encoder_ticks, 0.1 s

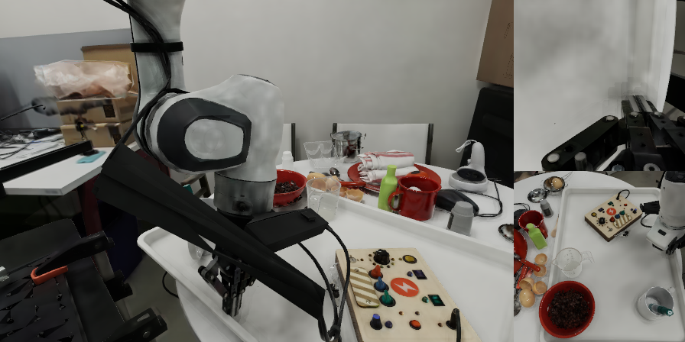R joints 1 39 -8 -144 3 167 -103, 332 -69 31, -27 -4 -96, -96 -6 27, 0. Camera 161 -367 399, 58 71 -38, 75 -65 -7
2062,2489,1952,405,2085,3952,878,0

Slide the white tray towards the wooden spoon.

2035,2490,1962,344,2082,3990,860,0
